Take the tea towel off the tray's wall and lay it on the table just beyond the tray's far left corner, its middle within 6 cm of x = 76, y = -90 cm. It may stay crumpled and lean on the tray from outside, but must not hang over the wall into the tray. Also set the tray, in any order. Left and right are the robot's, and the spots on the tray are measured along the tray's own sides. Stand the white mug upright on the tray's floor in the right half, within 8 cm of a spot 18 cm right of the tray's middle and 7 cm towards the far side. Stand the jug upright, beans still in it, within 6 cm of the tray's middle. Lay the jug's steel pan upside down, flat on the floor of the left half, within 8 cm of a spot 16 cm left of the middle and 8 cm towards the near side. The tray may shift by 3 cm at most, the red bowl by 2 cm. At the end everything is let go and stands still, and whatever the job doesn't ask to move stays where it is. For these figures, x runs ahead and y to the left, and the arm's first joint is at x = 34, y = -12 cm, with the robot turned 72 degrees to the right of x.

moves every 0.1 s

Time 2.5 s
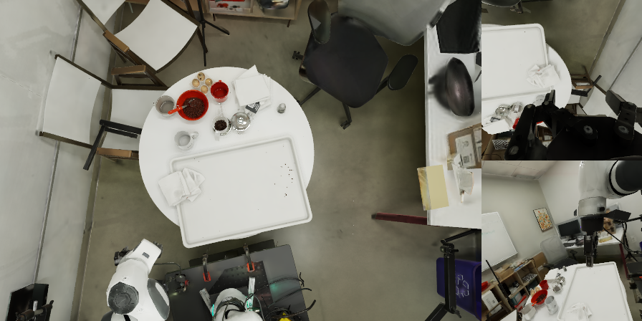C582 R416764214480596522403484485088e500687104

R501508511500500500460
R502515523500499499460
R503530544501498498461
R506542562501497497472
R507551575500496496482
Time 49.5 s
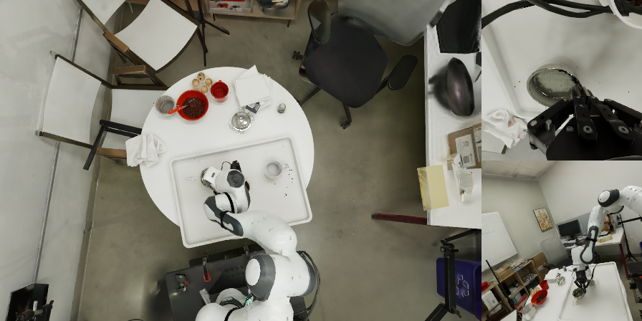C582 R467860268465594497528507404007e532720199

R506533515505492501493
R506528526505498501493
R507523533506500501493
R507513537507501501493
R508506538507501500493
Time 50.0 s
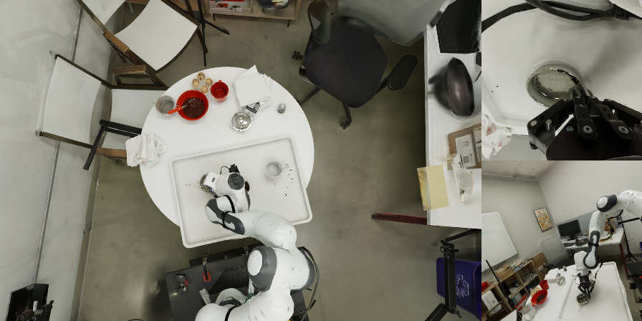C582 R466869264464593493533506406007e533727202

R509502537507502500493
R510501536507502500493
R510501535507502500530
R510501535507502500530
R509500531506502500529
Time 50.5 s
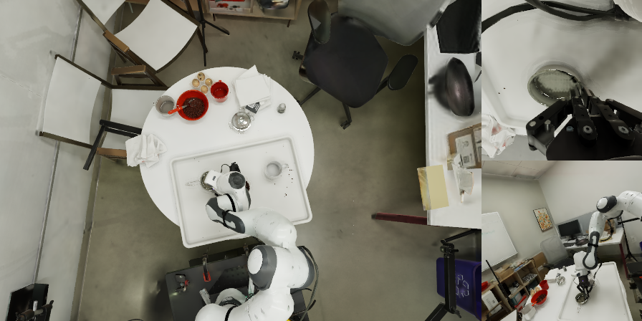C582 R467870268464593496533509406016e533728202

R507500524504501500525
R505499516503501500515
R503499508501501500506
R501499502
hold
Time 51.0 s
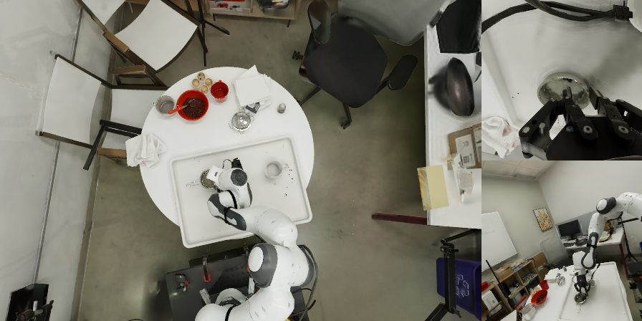C582 R469870274463593500532512406037e533730203

R500499498
R500499498
R500499498
R500499498
R500499498
R500499498
R500499498
R500499498
R500499498
R500499498
R500499498
R501499498
R501499499
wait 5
R506485499
R511473499500500499500
R501467500502501486523
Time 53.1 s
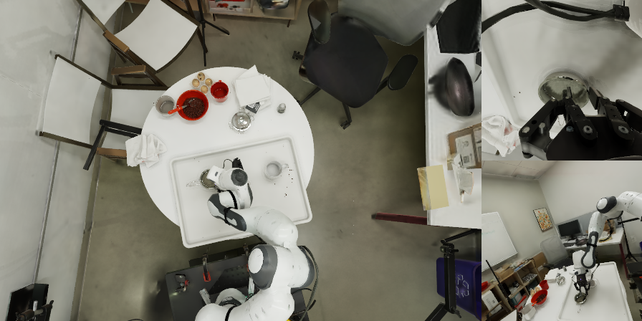C582 R470867274465594500531512406039e530727203

R489464501505503473523
R476474500506503463519
R472478503507502466510
R467481507509502464500
R480487506508502474500
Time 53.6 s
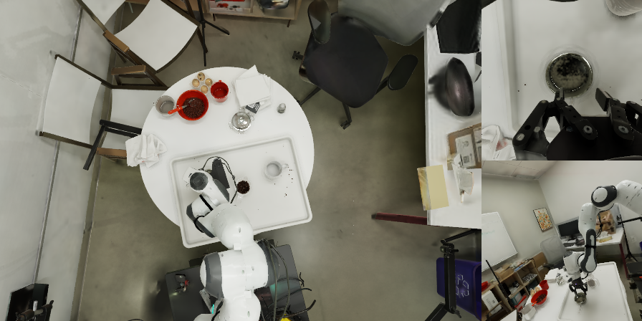C582 R460859274502600507530506405060e499711204

R483497507508504468500
R480504509508505462500
R472511511509505454500
R460515514510505451500
R454522516510504451500
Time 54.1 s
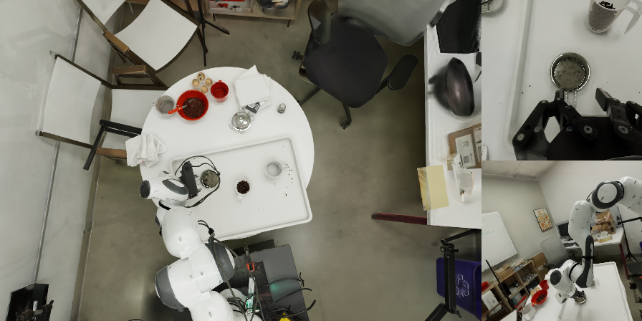C582 R450855274552584514525501403060e469714201

R456530518510504452500
R468535519508504459500
R478538520507503467500
R491535518504503479500
R501529516501502488500
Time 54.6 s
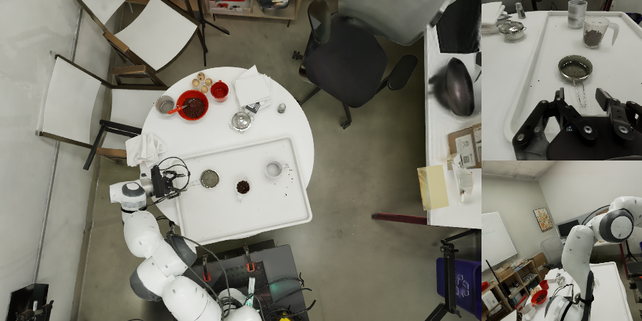C582 R437859276583553519522501403060e443739200

R506522513500502494500
R507516509499501497500
R506514505498500498500
R505515501497500498500
R504515499497499498500
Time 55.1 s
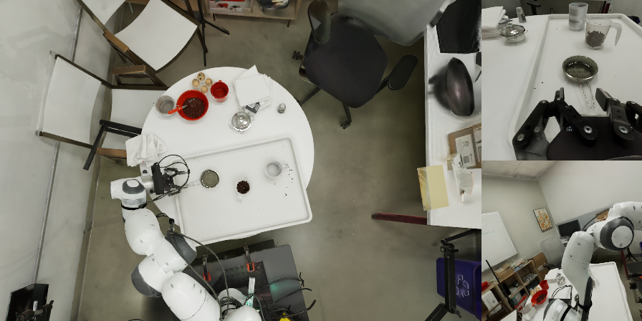C582 R438861279584550519520502402060e442746201

R503514499497499498500
R501509499
R499503500
R498498500
R498496500
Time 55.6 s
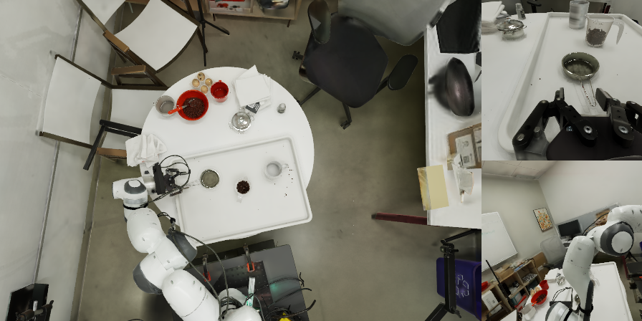C582 R439864279585549518521499402060e441750202

R500496500
R501497499
R501498498
R501498498
R501498498
R501498498
R501498498
R500499489500496500500
R499501480500492501500
R503505480501491501500
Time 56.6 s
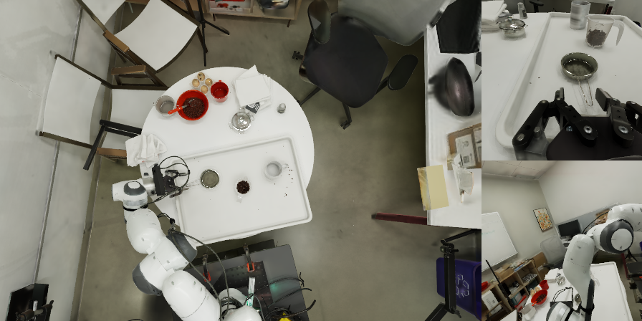C582 R438864277585549521525498403060e442747202

R509509483502491502500
R514510491502494502500
R518511498502497502500
R519510504502499502500
R518510507503500502500
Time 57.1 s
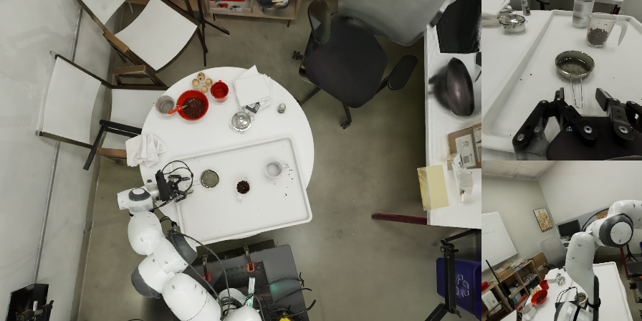C582 R443867273583549525531497405060e442743201

R512507507503500502500
R506505505503500502500
R501504504503500502500
R499503504503500502500
R499503504503500502460
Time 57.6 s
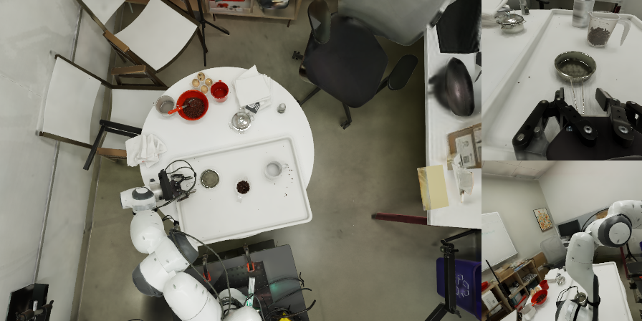C582 R445868274583549525530498405058e443743202

R500502504502500502460
R501501502502499501460
R500500501501499500460
R499499500501500500464
R499499499500500500474
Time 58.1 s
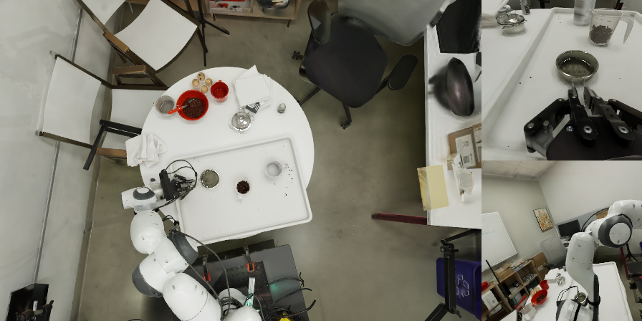C582 R445869275582550527531500405019e443743202

R499499500500500500480
R500499500500500500480
R501499500500500500480
hold
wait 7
R500485499501501500490
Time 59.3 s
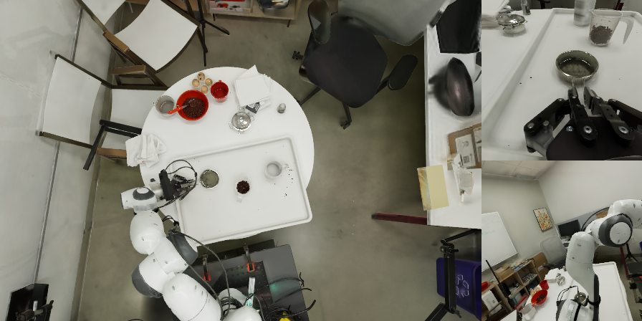C582 R445868275582550527531500405019e443741201

R500469499
R502457492515509503490
R505449485527517506490
R510452475541526508490
R512458467549532510490
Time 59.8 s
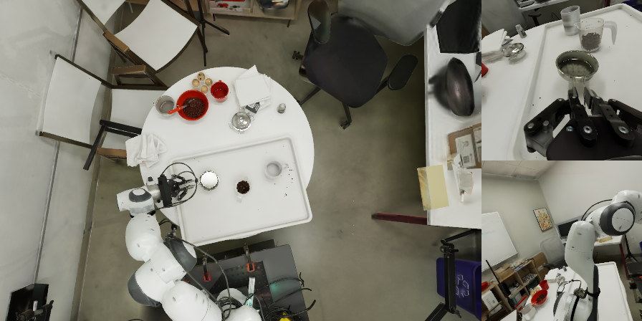C582 R446855273583549528514531406019e444731198

R513464463553535511490
R513468462555536511490
R513469464557537511490
R513469466557537512490
R514473467558536512490
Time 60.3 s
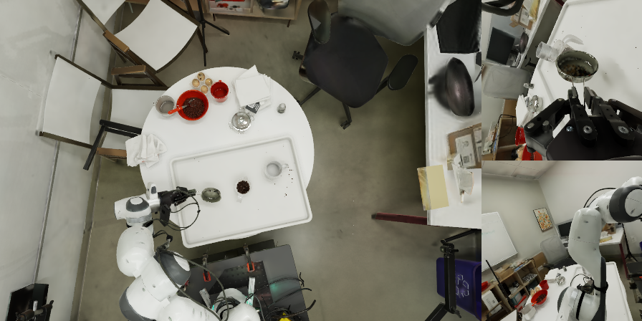C582 R450845262586545523469584455019e442721190

R515476467559534512490
R517482467559533512490
R517488467560532512490
R518494469561530512490
R518498470561529512490
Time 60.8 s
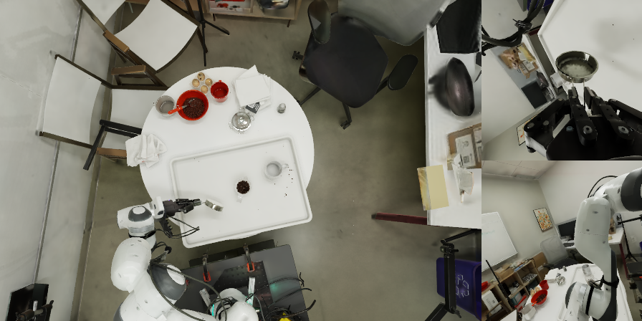C582 R457840251589541521454578542019e440714182

R518500471561529511490
R518501471561528511490
R515501474556526510490
R513501477552524510490
R508507483539518508490
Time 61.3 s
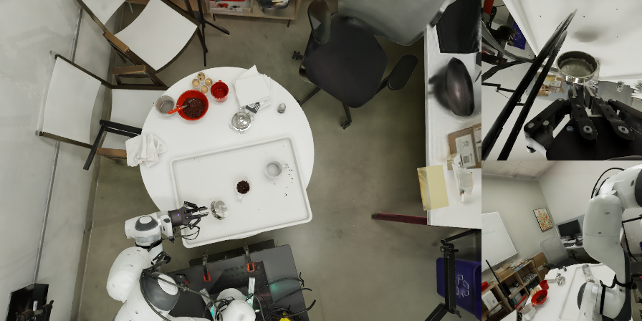C582 R465842240591537521471519594019e437713176

R504514489528513506490
R494523494514508509490e485511491
R486531497505505512490e486512493
R477535499500502517490
R472537499497501521490
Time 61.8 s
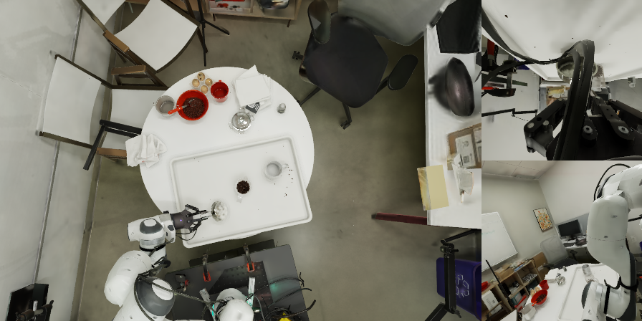C582 R463850237586548519478499598019e435714173

R472542499495500525490
R476544498493501527490e506498508
R483540499493501526490e506499509
R487535500492501523490
R490529500493500519490
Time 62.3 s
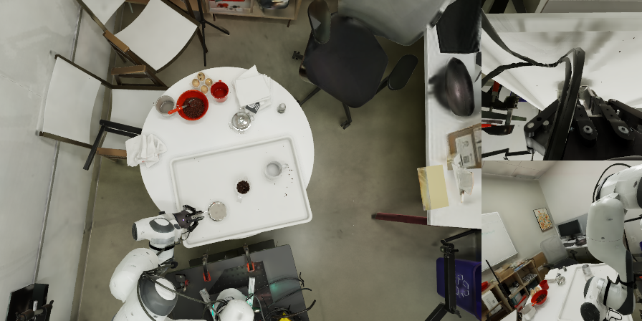C582 R457865236567573516480497598019e436713175

R492525501493499516490
R494517502495499510490e501504507
R495510502496499506490e499504503
R494505502497498502490
R494504503497498501490
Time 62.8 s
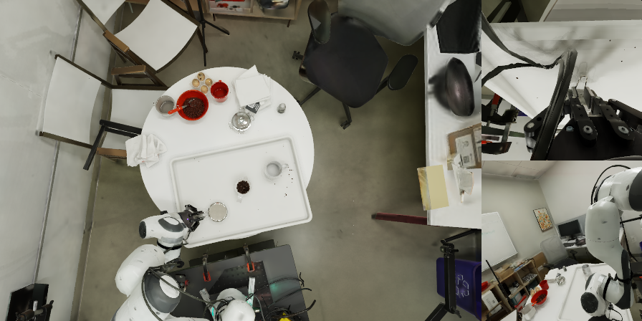C582 R456869235558580513481498598019e438713178

R494503503497498500523
R494503504497498500523
R495503504498498499522
R496503505499498499514
R497503504
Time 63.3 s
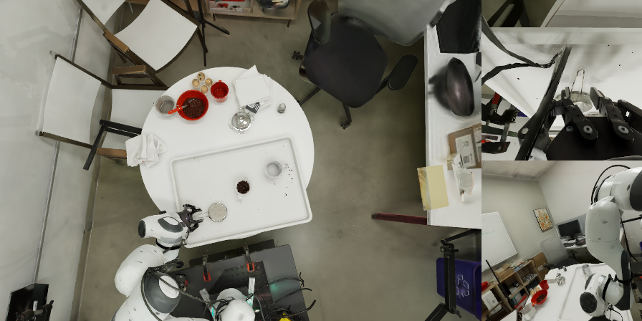C582 R455869236557581512480500598042e437713177

R499503503
R501502502
hold
hold
hold
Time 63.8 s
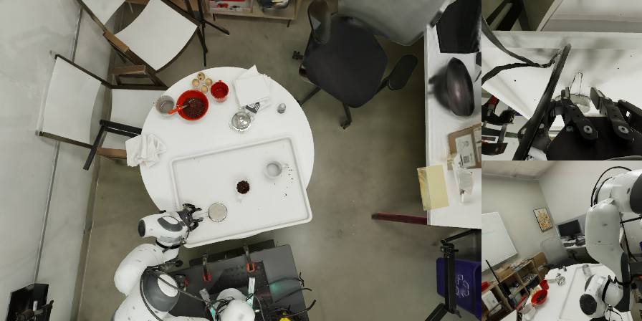C582 R455871236558581513479500598042e437715178

R501498499
R500498499
R500498499
R499498499
R499499499
R499499499
R499499499
R499499499
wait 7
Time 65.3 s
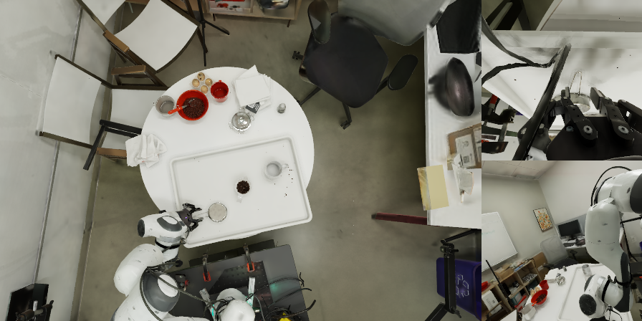C582 R455870236558580513479500598042e437714177

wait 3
R497485498
R493471497
R485446497500498501500
R478426496499496502500
R468425508494480505509
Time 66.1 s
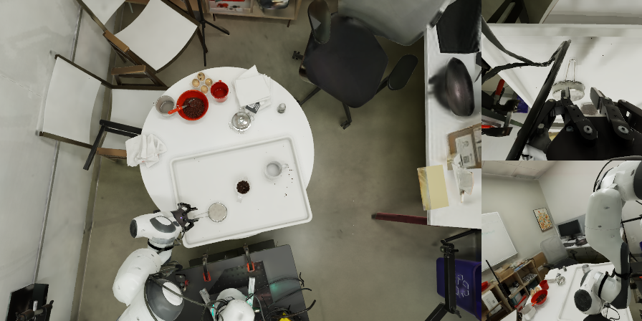C582 R449857237558580513477500597043e442706174

R462433520490465508509e543452474
R462450533487451509507e539465486
R464466541486444510500
R463478545485440511500
R463485547485440510500
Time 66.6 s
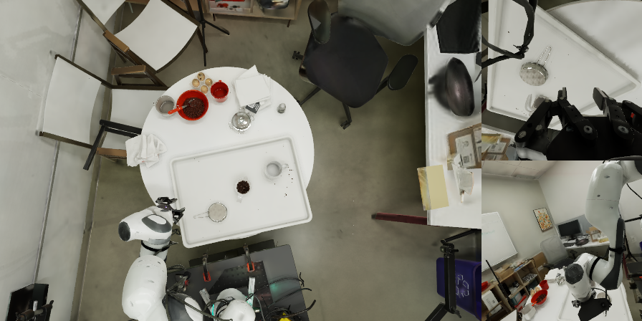C582 R433839250534590527426509566052e456694170

R474491534490456507500
R471493534491457505500
R475498524494468503500
R468498528493463503500
R473501524495470502500
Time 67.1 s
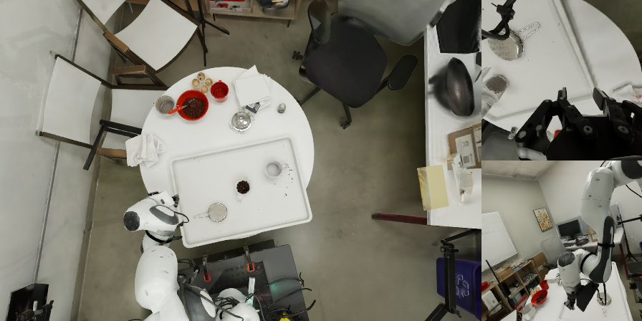C582 R424835261515595528403509523052e462693175

R467502533494460500500
R463505540494454498500
R467509536495461499500
R464514542496457496500
R461518545496450493500
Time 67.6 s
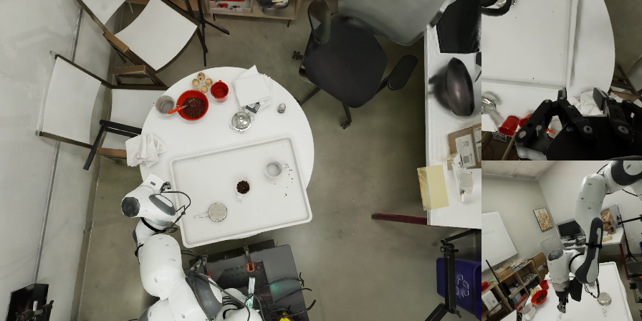C582 R413831272504596527405512471052e465697183

R455522549498443488500
R451525554500441486500
R451528556502440484500
R451531557504439483500
R453532556505441483500
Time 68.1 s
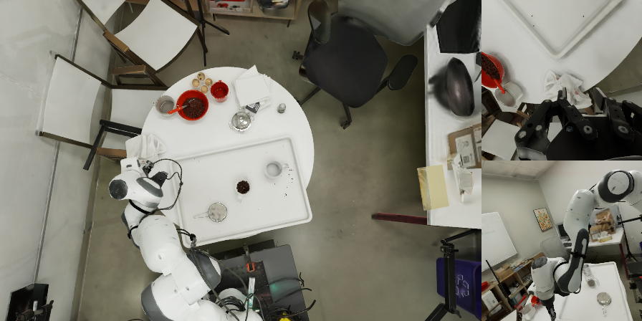C582 R397833288500595530453526415052e463709195

R455533555505443484500
R463531546504453487500
R470529539504463489500
R481525527503477493500
R489522517502487496500
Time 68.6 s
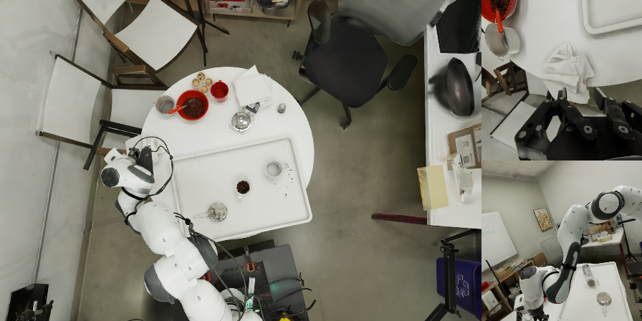C582 R386837301497594534503534406052e460722204

R494519509501493498500
R497518505500496498500
R498517503500497499500
R498517502
R498516502
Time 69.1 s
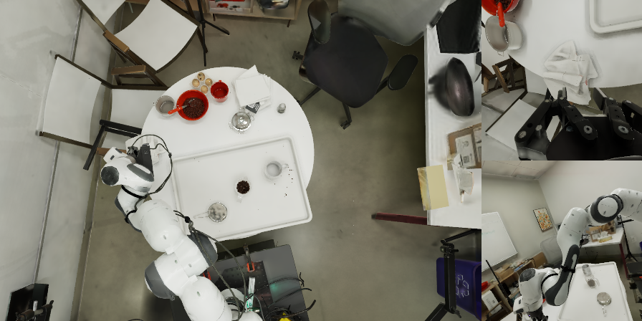C582 R385839302497594534507534406052e459725205

R498512501
R498506502
R498501501
R498497501
R499497500
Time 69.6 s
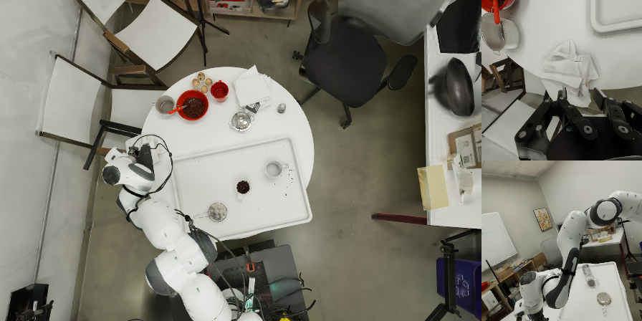C582 R385842303497594534508534406052e459728206

R500498499
R501499499
R502499498
R502499498
R502499498
R502500497
R502499497
R499509503
R497517509
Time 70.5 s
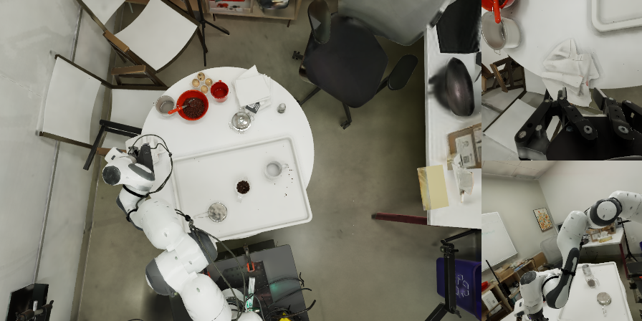C582 R384842303497594534508534406052e459729207

R495526514
R493534520
R493533520
R493530519
R493524518
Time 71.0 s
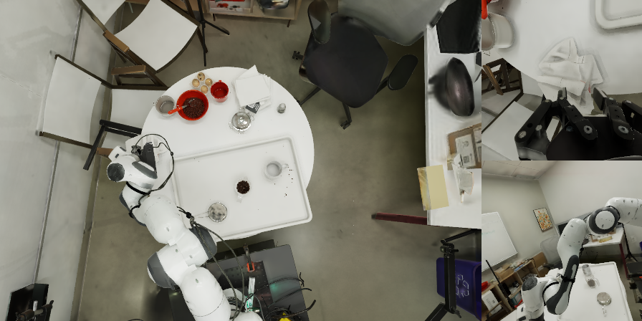C582 R384852306496595532508533406052e458736209

R493520517
R493514514
R494509510
R494506508
R495504507
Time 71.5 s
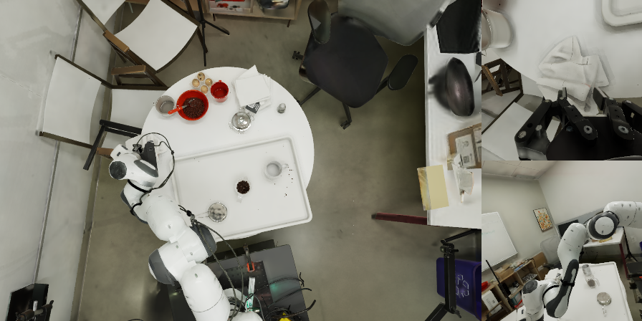C582 R384855308496594533508533406052e457741210

R495503506501500498460
R496504505501500498460
R497504504501500498460
R499504503500501498462
R501502502500501499472
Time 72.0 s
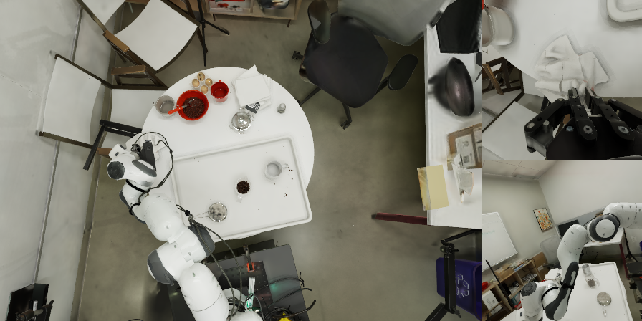C582 R382856309497594534509534406017e456743210

R502501501500501499482
R502500500500501500484
R502500499499501500484
R501500499499501500484
hold
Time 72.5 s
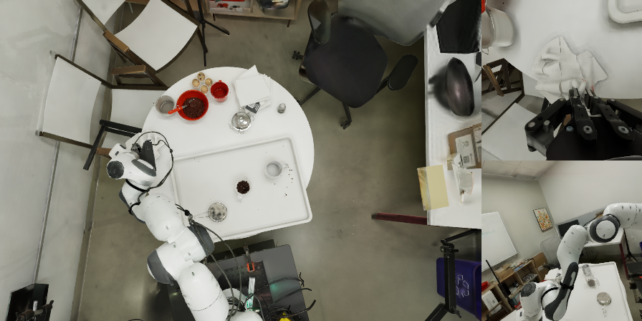C582 R383856310498594534509534406015e455744210

hold
hold
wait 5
R505492503
R510484507
R520482515500495500490
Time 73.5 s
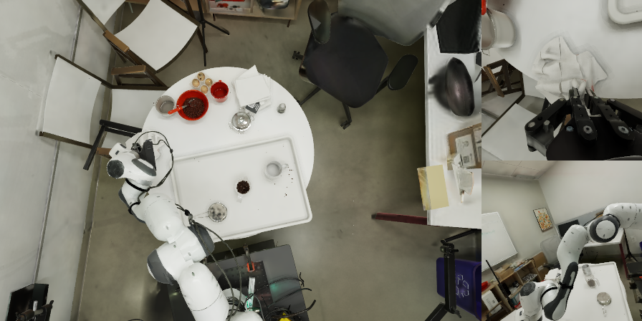C582 R383855311498594534508534406015e456744210

R529482522500490500490
R536485526500486501490
R538489529499483501490
R538491530500481502490
R538494531500481502490
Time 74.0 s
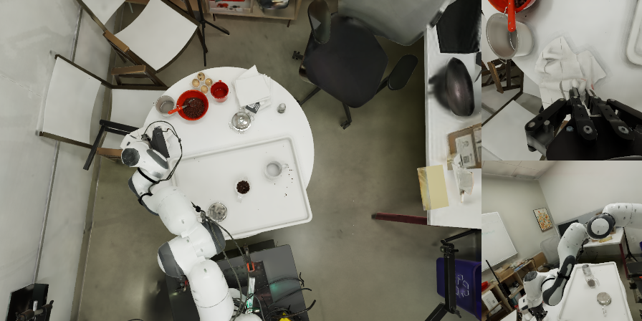C582 R397851321494594532525533409015e465743214

R532500528500482503490
R525504526501484503490
R515511521501489503490
R508515516501493503490
R500512511501496503490
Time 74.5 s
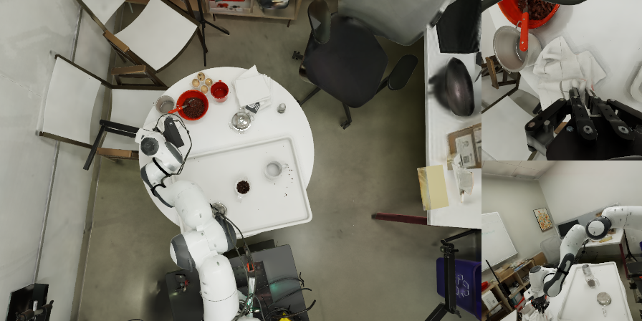C582 R407854328489595530538532413015e473748217

R497507507501497503490
R496503506501498503490
R497501504
R498501504
R498501503
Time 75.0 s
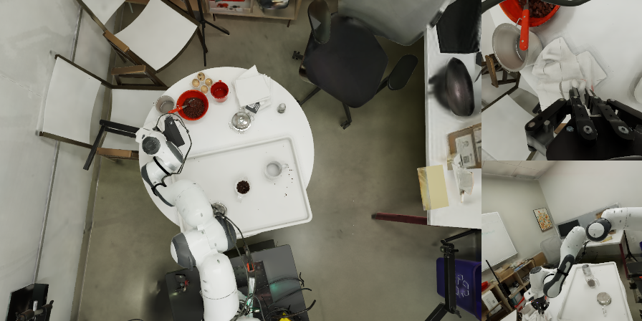C582 R407855329488595530539532414015e473750218

R499501503
R499500502
R499500502
hold
hold
